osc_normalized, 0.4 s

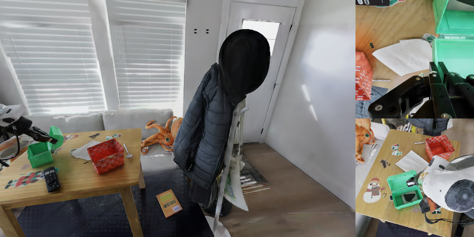R 576 166 108, 48 -36 -80, 62 78 3, 7. Camera 15 -434 478, 92 2 -39, 3 -100 1

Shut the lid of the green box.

[-0.062, 0.064, 0.000, -0.325, -0.330, 0.005, 1.00]
